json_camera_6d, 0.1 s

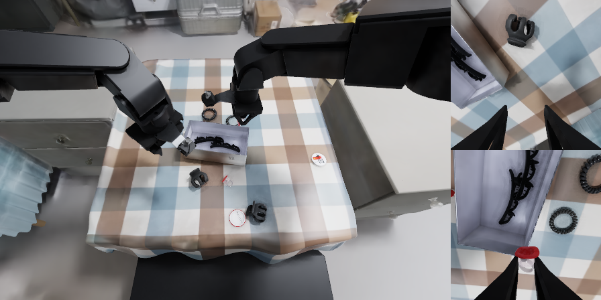R 49 -85 560, 0 52 86, -12 -85 51, 18. L -144 -11 486, 0 49 87, -62 68 -39, 42. Base. Camera 545, 0 -49 -87
{"right": {"position": [0.049, -0.085, 0.560], "rotation": [-0.993, 0.102, -0.067, -0.122, -0.850, 0.513], "gripper": 0.018}, "left": {"position": [-0.144, -0.011, 0.486], "rotation": [0.784, 0.543, -0.302, -0.621, 0.681, -0.388], "gripper": 0.042}, "base": [0.000, 0.000, 0.000]}

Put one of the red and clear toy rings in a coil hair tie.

{"right": {"position": [0.034, -0.106, 0.575], "rotation": [-0.993, 0.097, -0.070, -0.119, -0.851, 0.512], "gripper": 0.005}, "left": {"position": [-0.144, -0.011, 0.486], "rotation": [0.783, 0.543, -0.303, -0.622, 0.680, -0.388], "gripper": 0.044}, "base": [0.000, 0.000, 0.000]}
